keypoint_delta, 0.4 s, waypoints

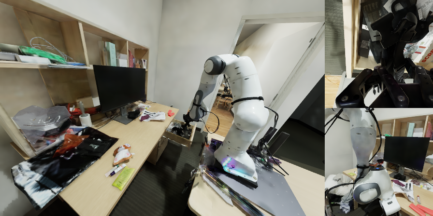R 354 547 893, 1 94 35, -97 -8 23, 42. Camera 554, 5 42 91, 99 -12 0

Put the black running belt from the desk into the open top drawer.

R503574500458496514535501495
